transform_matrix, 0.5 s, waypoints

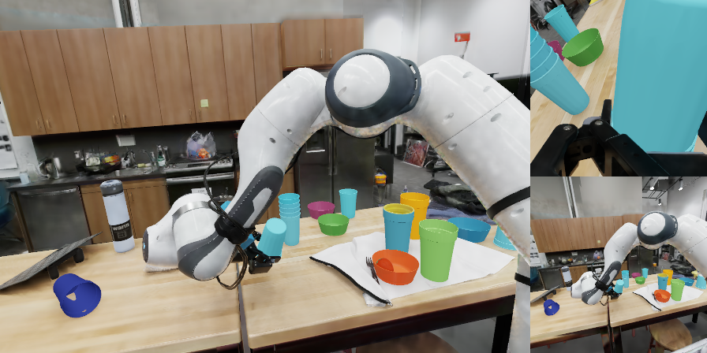R 471 284 108, 32 -87 -37, -87 -12 -47, 71. Camera -199 452 489, 94 -23 -24, -26 -96 -8
matrix: -0.362 -0.875 0.321 0.471 -0.476 -0.123 -0.871 0.284 0.802 -0.469 -0.372 0.108; gripper: 0.071

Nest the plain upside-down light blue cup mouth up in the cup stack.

matrix: -0.721 -0.472 0.508 0.512 -0.567 -0.020 -0.823 0.256 0.399 -0.881 -0.253 0.187; gripper: 0.031
